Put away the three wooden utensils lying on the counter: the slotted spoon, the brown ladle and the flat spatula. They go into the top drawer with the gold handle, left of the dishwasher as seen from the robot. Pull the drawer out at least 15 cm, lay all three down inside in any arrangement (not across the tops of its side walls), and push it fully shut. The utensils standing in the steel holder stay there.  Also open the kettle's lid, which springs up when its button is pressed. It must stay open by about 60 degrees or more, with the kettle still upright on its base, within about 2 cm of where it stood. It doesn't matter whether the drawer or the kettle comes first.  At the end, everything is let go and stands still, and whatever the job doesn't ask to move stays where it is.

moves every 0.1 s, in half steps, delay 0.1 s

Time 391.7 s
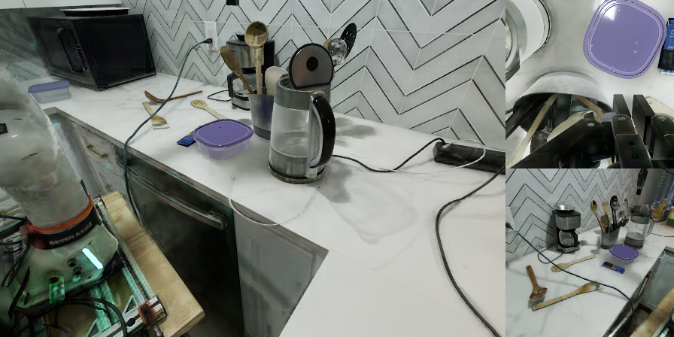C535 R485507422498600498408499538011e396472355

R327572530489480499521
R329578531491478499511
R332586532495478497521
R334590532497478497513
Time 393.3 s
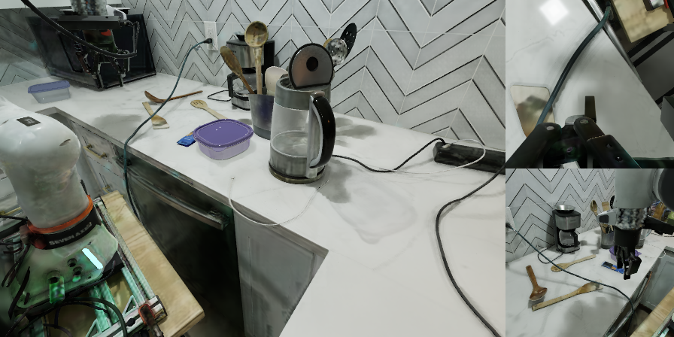C535 R385561447499599487404496472054e374475337

R355606506513468489500
R355610512515468489500
R356616516517468486500
R357618520518468484500
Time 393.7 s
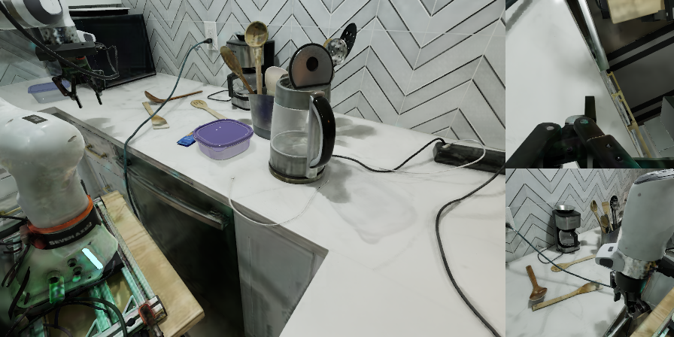C535 R365575448505600493410502456054e373475337

R363620525522468478500
R367620530527466473500
R384614532528470468500
R409586531524478478500
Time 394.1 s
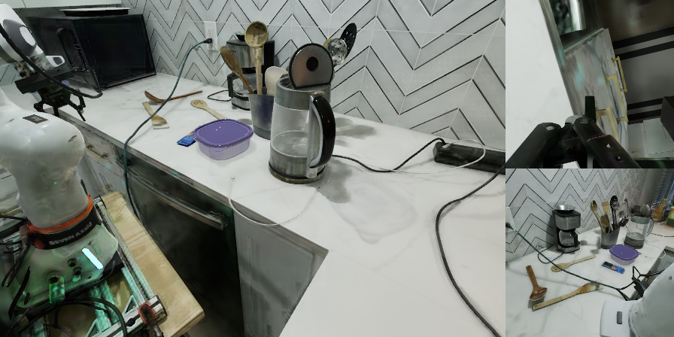C535 R343592451516598506421517441054e372474346

R426572526518484484500
R428556538522486489500
R423560541528486483500
R429558535525490486500
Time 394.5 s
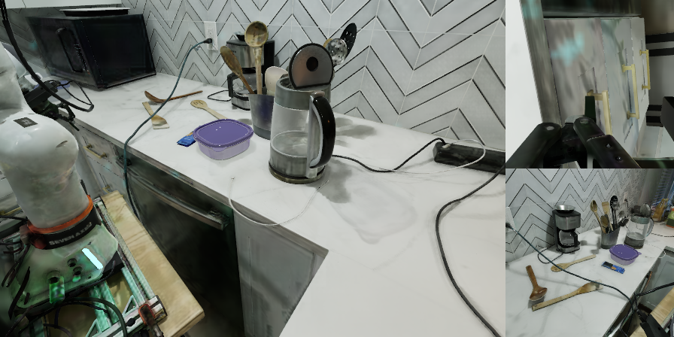C535 R331604454531592525435540435054e376475367

R413580536534488476500
R412592539547486464500
R408600542559482454500
R415592537559484456500
